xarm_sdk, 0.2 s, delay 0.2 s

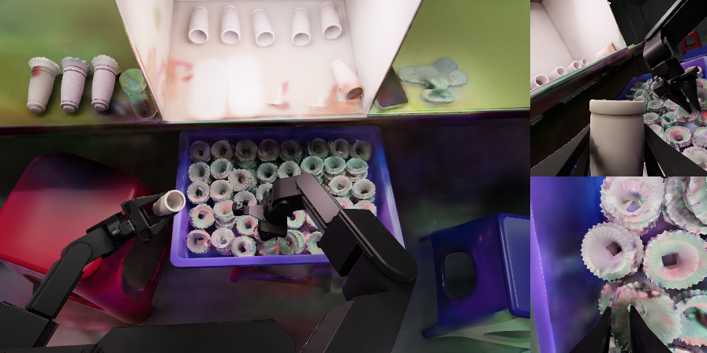R 379 -217 -197, -26 26 -93, 95 -9 -29, 17. L 425 3 -60, 44 -89 12, -79 -45 -42, 46. Camera 107 -176 750, 42 -5 -91, -5 -100 3
right.set_servo_cartesian([379.5, -216.8, -196.6, -162.5, -12.6, 80.5])
right.set_gripper_position(146)
left.set_servo_cartesian([424.6, 3.1, -60.5, -74.1, -64.1, -167.9])
left.set_gripper_position(393)

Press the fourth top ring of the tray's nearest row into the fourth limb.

right.set_servo_cartesian([385.1, -206.2, -128.3, -166.8, -18.6, 70.2])
right.set_gripper_position(0)
left.set_servo_cartesian([424.5, 3.1, -60.5, -74.1, -64.1, -167.9])
left.set_gripper_position(6)
